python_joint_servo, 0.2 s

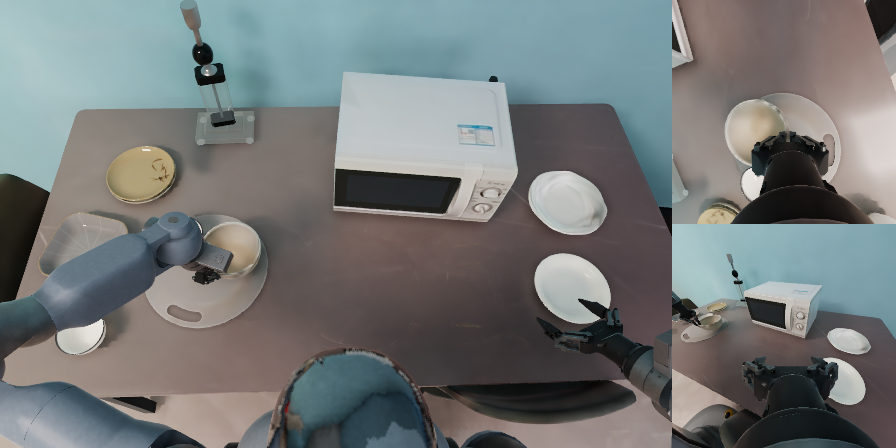R joints -129 51 108 121 51 -35 -51, 294 -454 254, 73 31 -60, 37 -93 -4, 103. L joints 141 27 -92 -104 -6 20 58, 458 282 62, 16 -6 -99, -93 34 -17, 9. Camera 15 19 1121, 48 -3 -87, -2 -100 2
right.servo_j([-2.255, 0.889, 1.881, 2.119, 0.885, -0.614, -0.896])
right.gripper.move(0.103)
left.servo_j([2.460, 0.473, -1.609, -1.818, -0.109, 0.347, 1.005])
left.gripper.move(0.009)

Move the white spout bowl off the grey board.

left.servo_j([2.431, 0.459, -1.616, -1.831, -0.112, 0.346, 1.037])
left.gripper.move(0.000)
